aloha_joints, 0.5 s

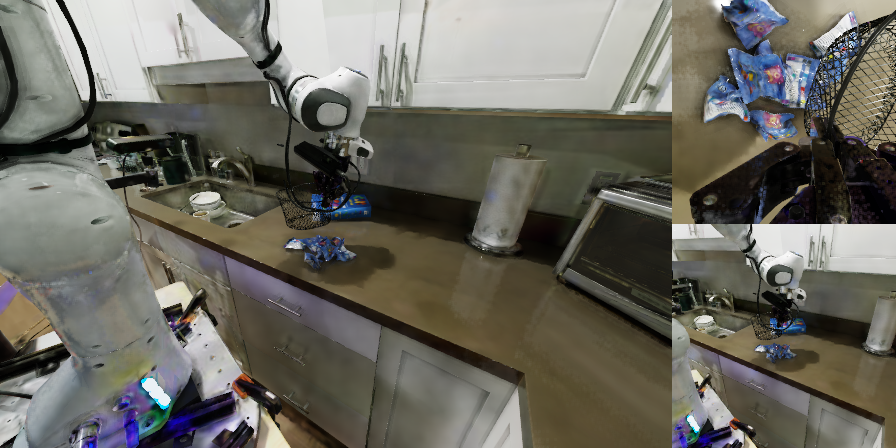R joints 5 1 -2 -132 22 131 -13, 508 84 178, -2 28 -96, -5 96 28, 4. Camera 49 -421 448, 63 63 -45, 71 -70 1
[0.089, 0.021, -0.027, -2.296, 0.378, 2.291, -0.229, 0.05]

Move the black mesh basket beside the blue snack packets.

[0.011, 0.109, -0.091, -2.178, 0.373, 2.212, -0.376, 0.00]
